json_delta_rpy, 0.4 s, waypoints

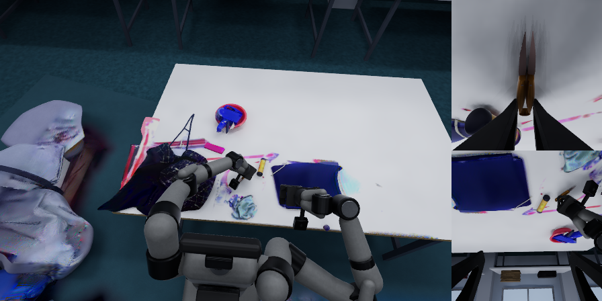R 273 -246 327, 54 3 -84, -2 100 2, 89. L 514 -89 16, 33 -23 -91, 55 83 -1, 16. Camera -138 -15 1204, 55 3 -84, 8 -100 1

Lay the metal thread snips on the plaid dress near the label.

{"left": {"position": {"x": -0.8, "y": 2.2, "z": 11.7}, "grip": 0.06}}
